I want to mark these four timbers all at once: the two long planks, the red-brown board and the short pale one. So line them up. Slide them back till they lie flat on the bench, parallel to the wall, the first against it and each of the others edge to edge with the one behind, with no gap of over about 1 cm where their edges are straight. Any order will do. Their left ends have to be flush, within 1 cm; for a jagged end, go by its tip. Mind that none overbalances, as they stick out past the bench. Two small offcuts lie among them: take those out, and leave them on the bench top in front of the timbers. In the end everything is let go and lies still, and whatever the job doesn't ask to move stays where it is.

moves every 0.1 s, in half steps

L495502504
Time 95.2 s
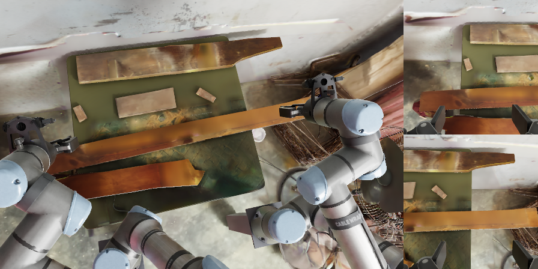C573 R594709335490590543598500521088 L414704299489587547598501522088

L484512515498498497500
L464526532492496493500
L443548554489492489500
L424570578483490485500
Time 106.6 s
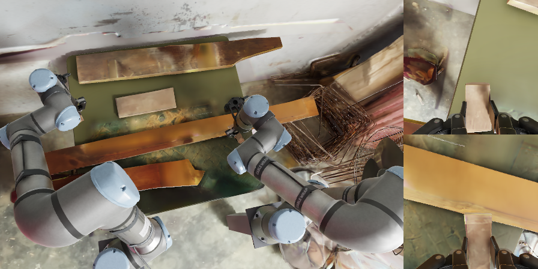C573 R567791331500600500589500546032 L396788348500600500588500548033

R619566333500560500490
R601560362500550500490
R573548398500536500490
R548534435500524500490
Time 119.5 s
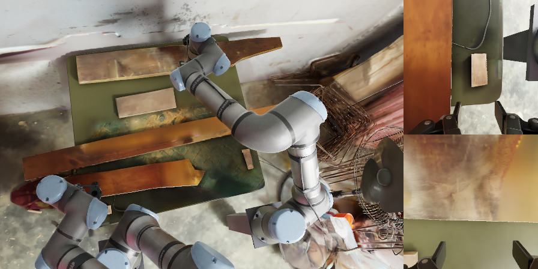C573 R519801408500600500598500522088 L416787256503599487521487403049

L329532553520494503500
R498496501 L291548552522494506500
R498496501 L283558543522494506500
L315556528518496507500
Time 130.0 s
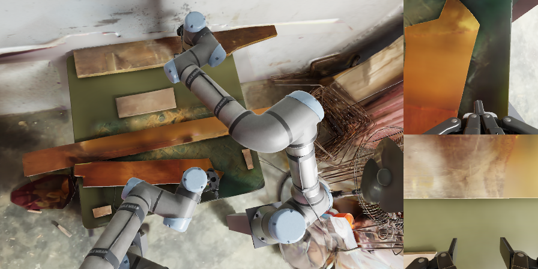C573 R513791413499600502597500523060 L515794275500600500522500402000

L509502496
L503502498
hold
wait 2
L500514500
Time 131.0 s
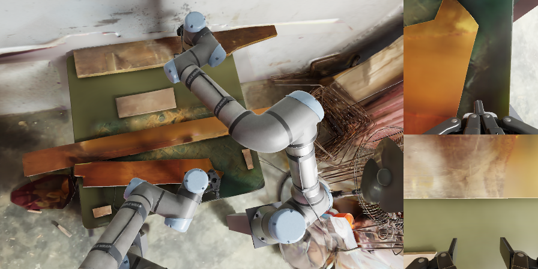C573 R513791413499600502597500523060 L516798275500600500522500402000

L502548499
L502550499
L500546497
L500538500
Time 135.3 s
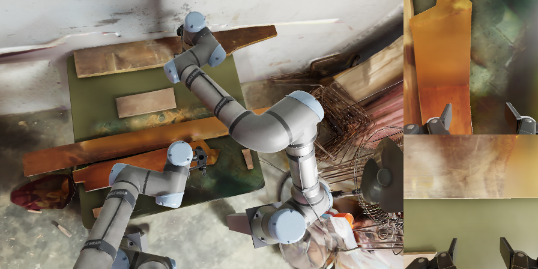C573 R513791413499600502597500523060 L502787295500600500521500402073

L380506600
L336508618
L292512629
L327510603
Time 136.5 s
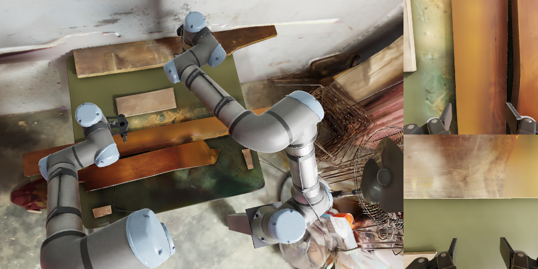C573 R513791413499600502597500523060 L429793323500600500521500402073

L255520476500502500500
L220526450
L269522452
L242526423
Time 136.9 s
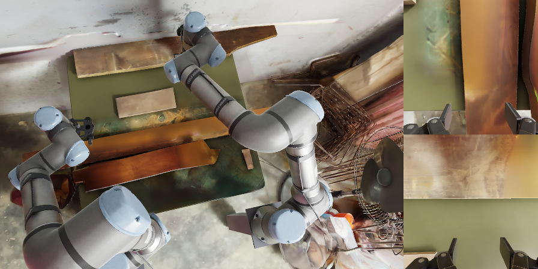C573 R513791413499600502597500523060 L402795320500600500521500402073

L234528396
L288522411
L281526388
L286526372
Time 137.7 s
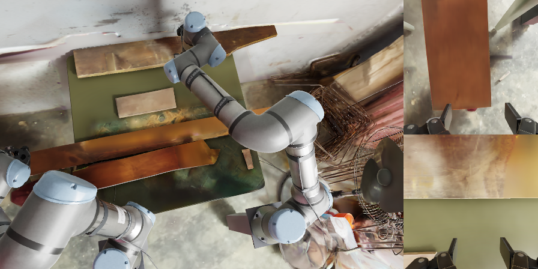C573 R513791413499600502597500523060 L350801293501600500521500402073

L425512432
L457506460
L477504480
L487502490
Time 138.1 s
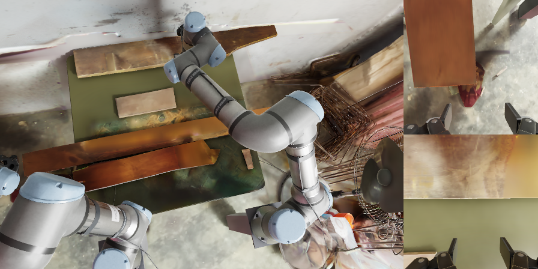C573 R513791413499600502597500523060 L341803285501600500521500402073

L495500496
hold
hold
L502500503
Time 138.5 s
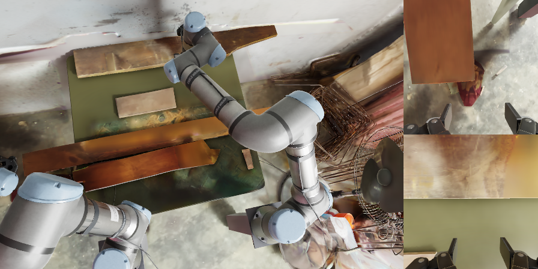C573 R513791413499600502597500523060 L340803284500600500521500402073

L502500503
L504500502
L504500502
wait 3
R500500500500498500500
R498502494500492500500
R496504488500480500500
R491508479500468500500
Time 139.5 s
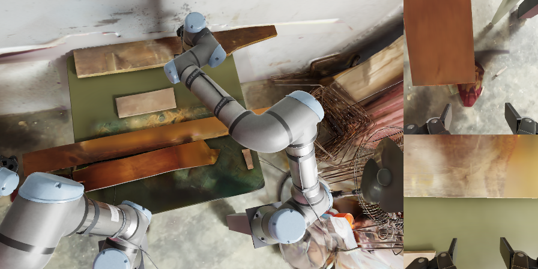C573 R513792412500600501597500526060 L340803284501600500521500402073

R485508471502454499500
R479512463502442499500
R479514456502432499500
R477518450500422500500
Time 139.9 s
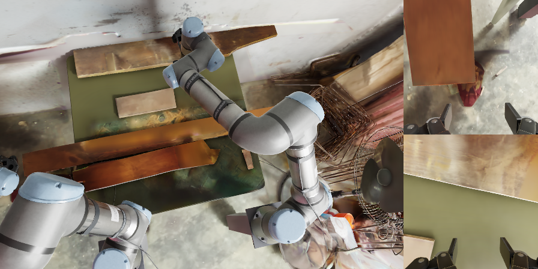C573 R511793408500600502588500547060 L340803284501600500521500402073

R476518443499414498500
R475520438499406498500
R476522435499402498500
R476522433500400500500
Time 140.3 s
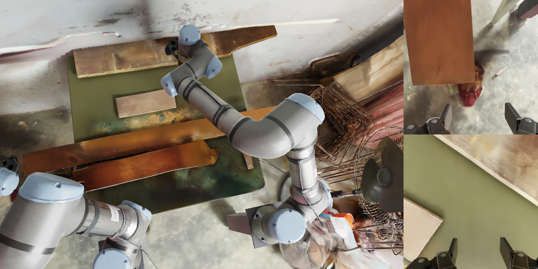C573 R509796402500600501569499573060 L340803284501600500521500402073

R478522431500400500500
R480522432500402500500
R482520433500404500500
R484520437500408500500
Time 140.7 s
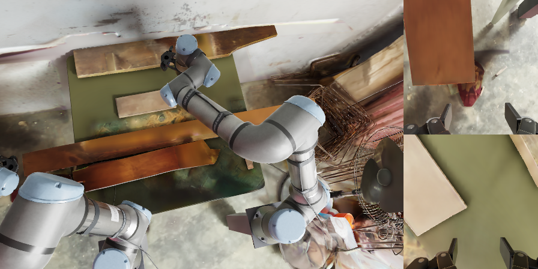C573 R507799394500600500533500594060 L340803284501600500521500402073

R485518441500416500500
R487516447500424500500
R490512455500436500500
R492510463500448500500
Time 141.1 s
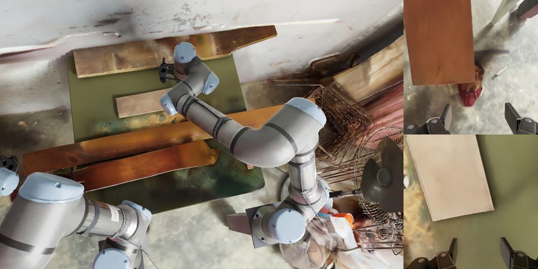C573 R505802386500600500497500600060 L340803284501600500521500402073

R495506474500462500500
R495502484500476500500
R496500491500486500500
R496498495500492500500
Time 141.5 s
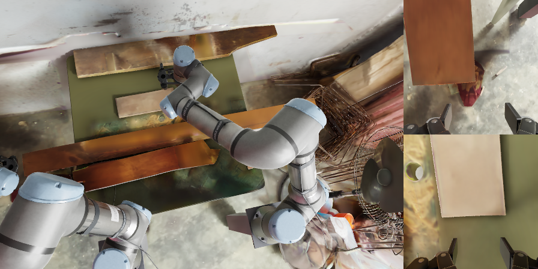C573 R505802384500600500484500599060 L340803284500600500521500402073

R498498497
R498498497
hold
hold
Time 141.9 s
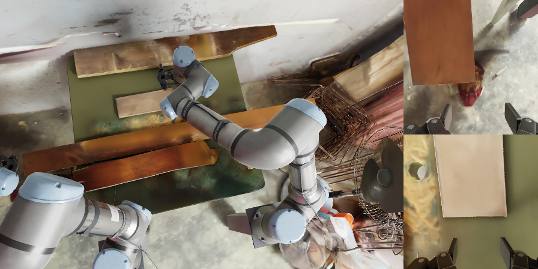C573 R505802383500600500483500598060 L340803284500600500521500402073

hold
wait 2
R498512501 L502512496500502500515
R500524500 L503522490500502500515
R499534498 L505532486500504500515
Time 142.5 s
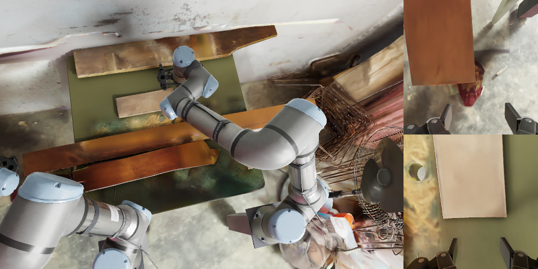C573 R505803383500600500483500598060 L340803284500600500520500402079

R499544496 L506540485500504500515
R498548497 L505544486
R495542496 L505540491
R492534496 L506536495
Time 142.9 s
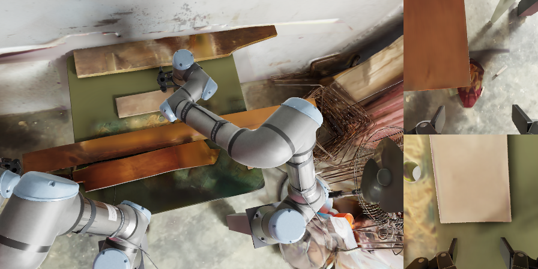C573 R504807383500600500483500598060 L341808283500600500519500402088

R486524495 L517528499
R482516493 L526520505
R477512493 L536514508
R472508493 L544508512
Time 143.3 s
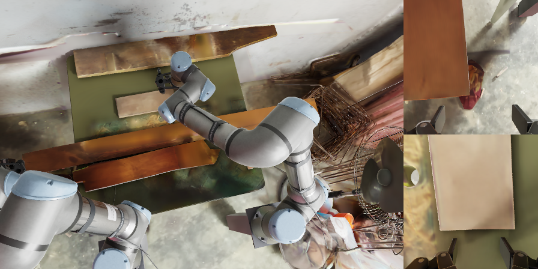C573 R502809382500600500483500598060 L343811283500600500519500402088

R471506495 L547504512
R470504493 L548500513
R470504493 L551500514
R470504493 L551502514
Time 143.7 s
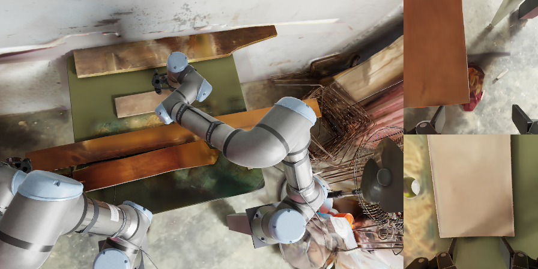C573 R499809382500600500483500598060 L348811284500600500519500402088

R470504493 L554502514
R500500500 L500500500
R500500500
R506502501 L492500496
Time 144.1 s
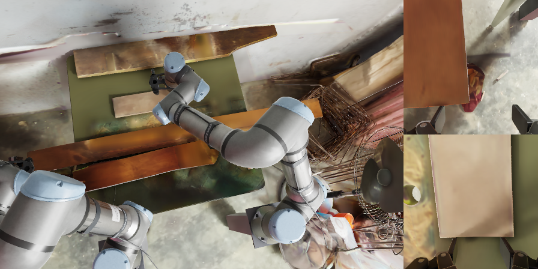C573 R496809381500600500483500598060 L349811285500600500519500402088

R506502501 L490500497
R504502502 L492498496
R503502500 L496498498
hold
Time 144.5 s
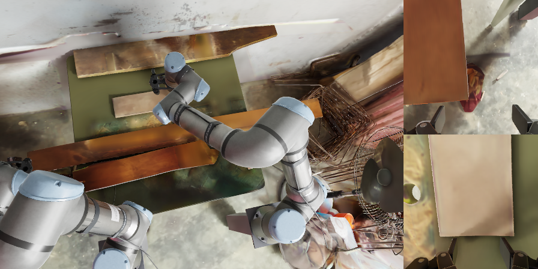C573 R497809381500600500483500598060 L348811285500600500519500402088

hold
hold
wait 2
R500500500501500502528 L500504500
R500500500501500502528 L500510500
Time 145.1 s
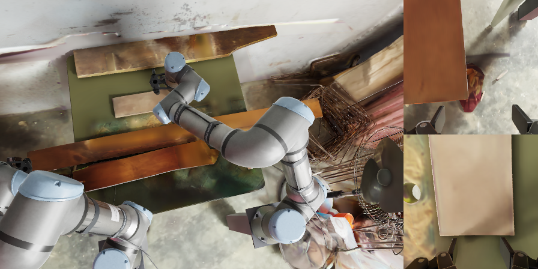C573 R497809381500600500483500598060 L348811284500600500519500402088

R500504500501500502528 L503510500
R500506500500500500528 L506508501
R497504500500500500517 L510506503
R496504498 L511504504
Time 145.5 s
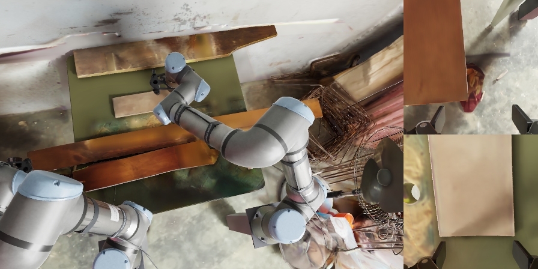C573 R497810381500600500483500598088 L348812284500600500519500402088

R494502499 L511504504
R492500499 L511502504
R486500498 L511502504
R481500495 L512500503
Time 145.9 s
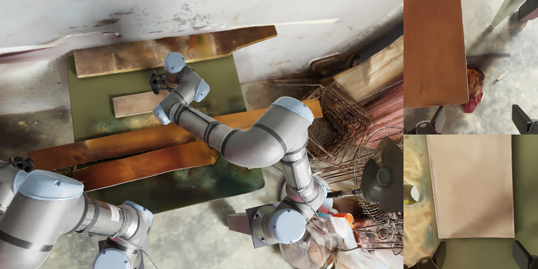C573 R496810381500600500483500599088 L349812285500600500519500402088

R478500494 L512500503
R475500494 L512500503
R477500493 L512500503
R480500493 L510500503
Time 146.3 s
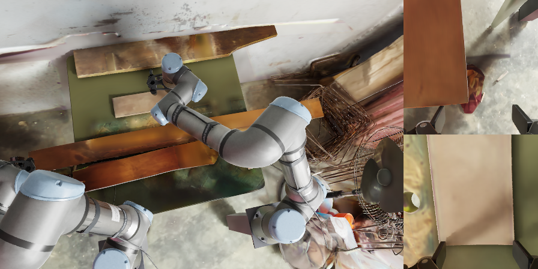C573 R494810381500600500483500599088 L350812285500600500519500402088

R478500494 L519500505
R477500493 L529500508
R475500494 L539500511
R474500492 L545500513
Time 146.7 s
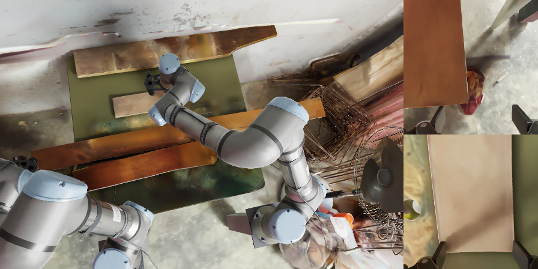C573 R492810380500600500483500599088 L352812286500600500519500402088

R472500493 L548500513
R472500493 L551500514
R471498492 L551500514
R474498492 L548500513
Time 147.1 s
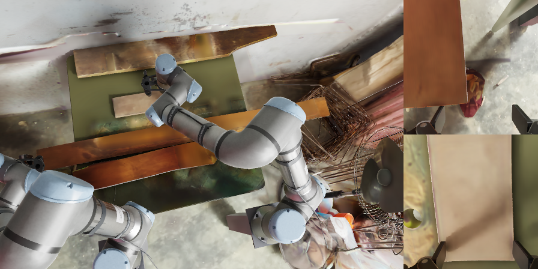C573 R488810379500600500483500599088 L359812287500600500519500402088

R474498492 L548500513
R474500492 L549500515
R472500493 L549500515
R471500492 L549500515
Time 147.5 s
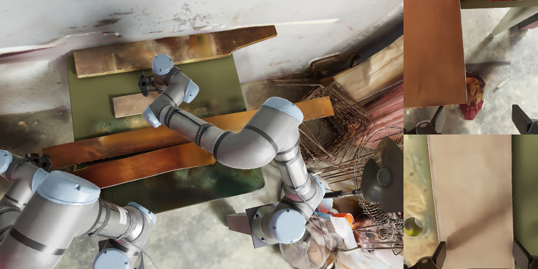C573 R485810379500600500483500599088 L364812289500600500519500402088

R471500492 L551500514
R471500492 L551500514
R471500492 L551500514
R472500493 L548500513
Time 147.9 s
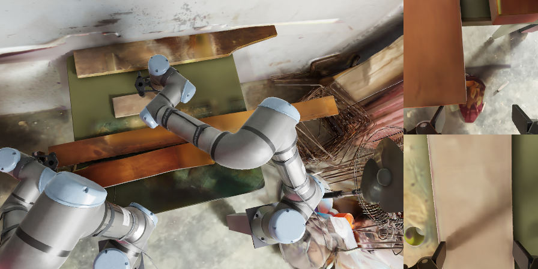C573 R482810378500600500483500599088 L370812291500600500519500402088

R472500493 L548500513
R472500493 L548500513
R474500492 L549500515
R474500492 L551500514
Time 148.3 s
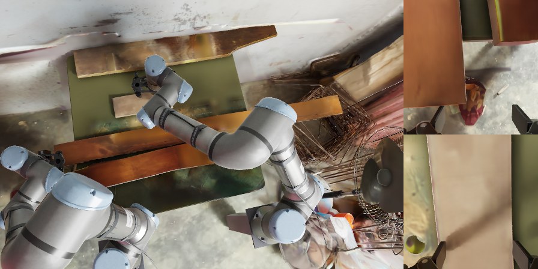C573 R479810377500600500483500599088 L375812292500600500519500402088

R474500492 L551500514
R471500492 L551500514
R471500492 L551500514
R472500493 L548500513
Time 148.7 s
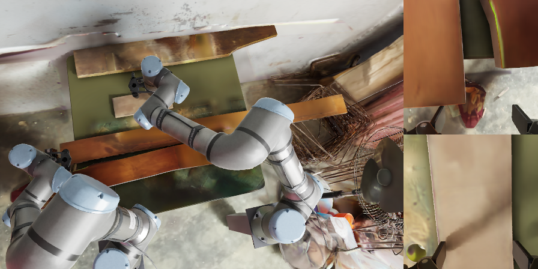C573 R476810377500600500483500599088 L380812294500600500519500402088

R474500492 L548500513
R474498492 L548500513
R474498492 L548500513
R471498492 L551500514
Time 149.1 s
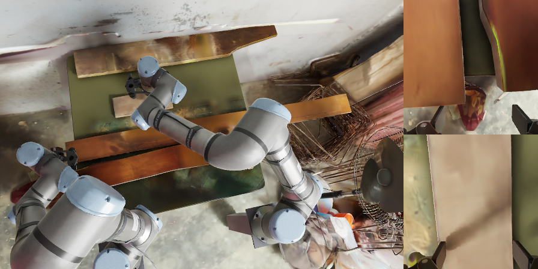C573 R473810376500600500483500599088 L386812296500600500519500402088

R471500492 L551500514
R471500492 L551500514
R471500492 L551500514
R474500492 L548500513
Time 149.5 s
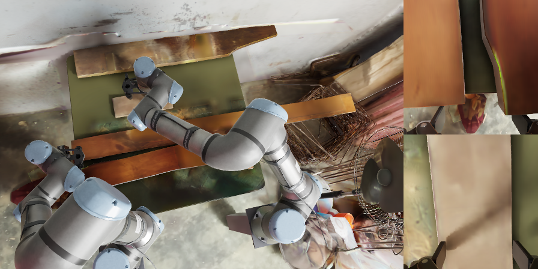C573 R470810375500600500483500599088 L392812297500600500519500402088

R474500492 L548500513
R474500492 L550500512
R472500493 L550500512
R471500492 L551500514
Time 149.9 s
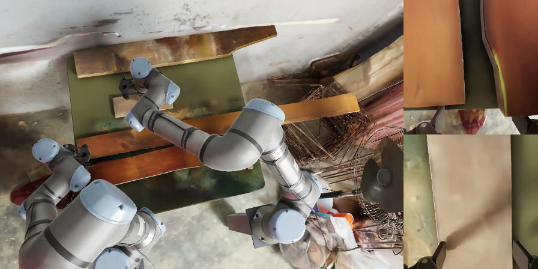C573 R467810375500600500483500599088 L397812299500600500519500402088

R472500493 L550500512501500502500
R471500492 L547500512
R468500492 L544500512
R474500492 L534500509
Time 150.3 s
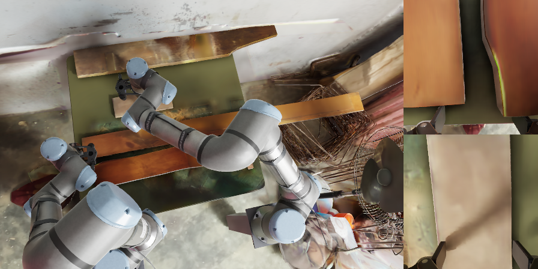C573 R463810374500600500483500599088 L403812300499600500519500402088

R480500493 L525500506
R500460497 L504462499
R520422503 L485422494
R551388494 L501390469
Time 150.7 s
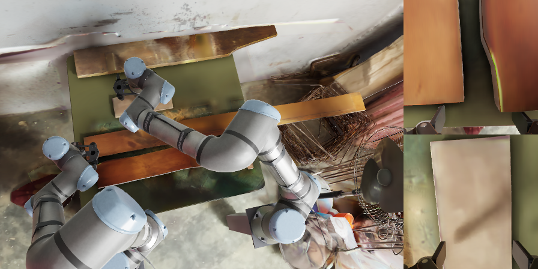C573 R463807373500600500483500598088 L404808301500600500519500402088

R579362488 L517368447
R579382485 L529386442
R571406484 L531410446
R550438489 L525444461
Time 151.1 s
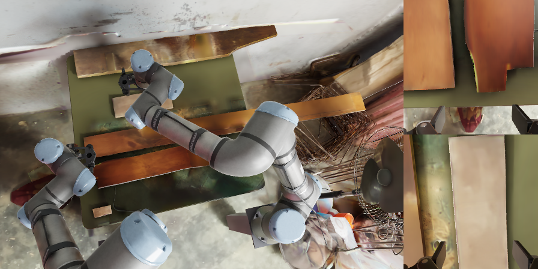C573 R471793372500600500483500598088 L406794295499600501519501402088

R532462493 L516468475
R520478497 L510484487
R512488499 L505492494
R507492500 L503498498
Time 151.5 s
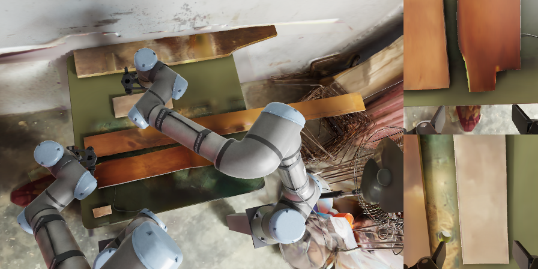C573 R473790371500600500483500598088 L408791292499600501519501402088

R506494501
R506496501
L498504501
L498504501
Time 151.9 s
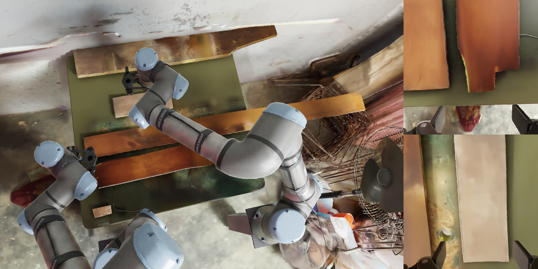C573 R474789371500600500483500598088 L408791292499600501519501402088

L498502501
hold
hold
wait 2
R551532527
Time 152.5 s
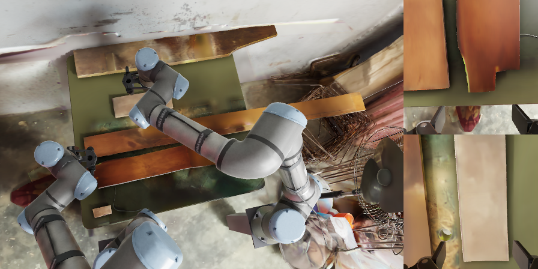C573 R474789371500600500483500598088 L408791292499600500519501402088

R652590567
R708618580
R684604568
R632572545
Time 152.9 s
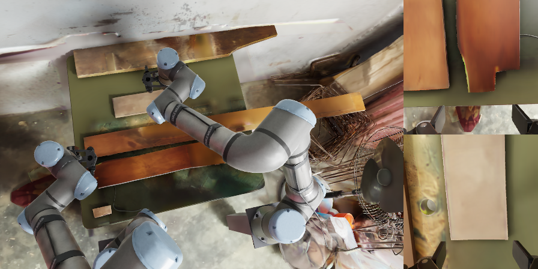C573 R493800379500600500483500598088 L408791292499600500519501402088

R577540524
R539518511
R519508505
R507502502
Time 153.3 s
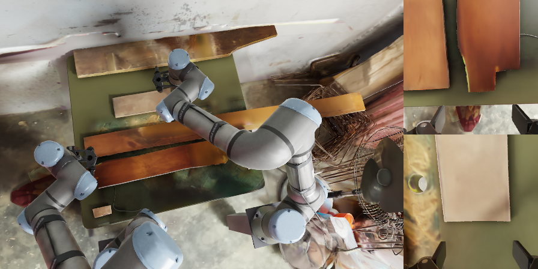C573 R501804382500600500483500598088 L408791292499600501519501402088

hold
R496496498
R493496498
R493496498
R493498498
R493498498
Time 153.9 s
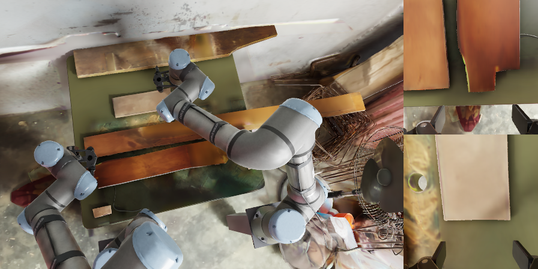C573 R501804382500600500483500599088 L408791292499600501519501402088

hold
hold
hold
hold
hold
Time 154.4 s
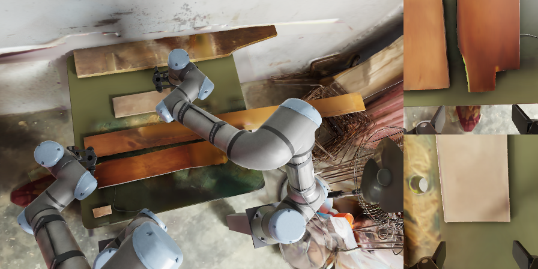C573 R500804381500600500483500598088 L408791292499600501519501402088

R504514502500500500472
R507526502500500500472
R508536504500500500472
R507540502
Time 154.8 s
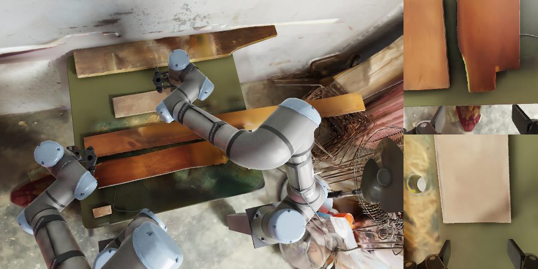C573 R500806382500600500483500598070 L408791292499600501519501402088

R503536500499500498483
R490528497
R479522496
R467514493
